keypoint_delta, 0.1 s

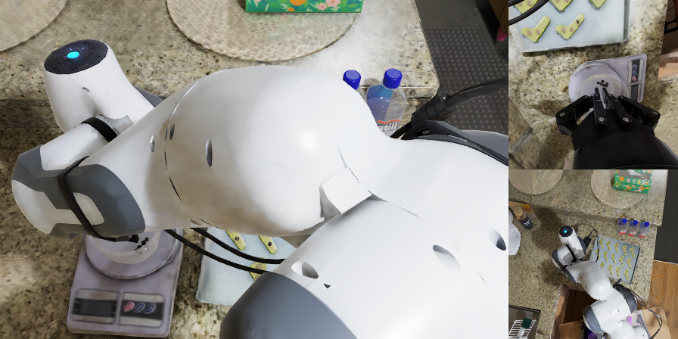R -170 751 441, 4 100 -2, -23 -2 -97, 13. Camera 812, 2 80 60, 100 -2 0

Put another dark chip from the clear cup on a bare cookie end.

R501506500501499512499501503
